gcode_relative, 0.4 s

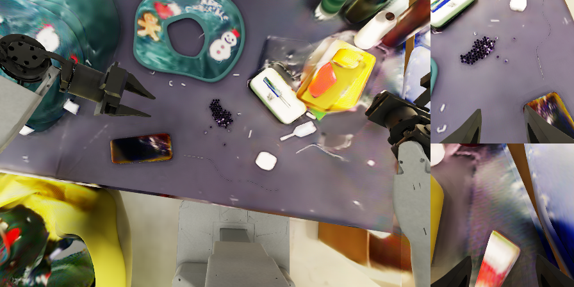R 497 -365 31, 65 -31 -70, -43 -90 0, 56. L 451 226 123, -16 -75 -64, -98 21 0, 40. Camera 313 63 583, 12 3 -99, 2 -100 -3

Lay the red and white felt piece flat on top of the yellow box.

T1 G91 G1 X1.5 Y-1.5 Z-12.0 A-0.2 B0.0 C0.2 S57.9
T2 G91 G1 X0.0 Y0.0 Z0.0 A0.0 B0.0 C0.0 S39.5
